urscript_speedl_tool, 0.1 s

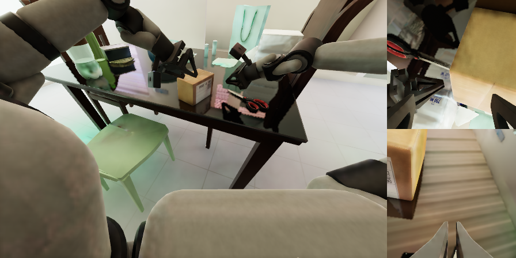R 151 231 513, -56 57 60, 57 -26 78, 7. L -19 167 421, 62 75 24, -66 34 67, 65. Base. Camera 292, 0 72 70, 100 0 0

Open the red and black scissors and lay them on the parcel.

speedl(in_tool([-0.062, 0.027, -0.122, -0.50, -0.26, 0.15]), a=5) # right
rq_move(217) # right
speedl(in_tool([-0.045, -0.121, 0.063, 0.23, 0.19, -0.29]), a=5) # left
rq_move(151) # left
set_base([0.000, 0.000, -0.01])
